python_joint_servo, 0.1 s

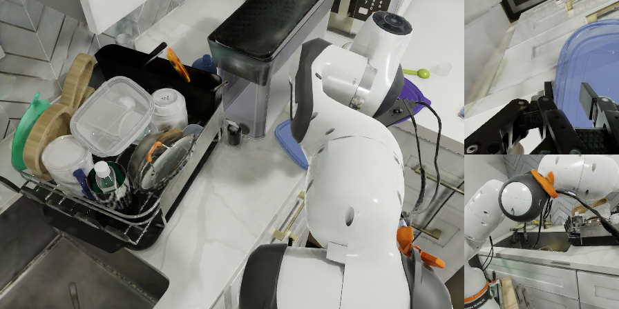R joints -28 53 -9 -54 18 113 -52, 701 -409 19, 18 5 -98, -21 98 1, 34. Camera 159 1 765, 58 -19 -79, -31 -95 0
arm.servo_j([-0.485, 0.925, -0.161, -0.947, 0.321, 1.973, -0.910])
arm.gripper.move(0.034)

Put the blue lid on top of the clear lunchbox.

arm.servo_j([-0.494, 0.956, -0.150, -0.908, 0.331, 1.982, -0.928])
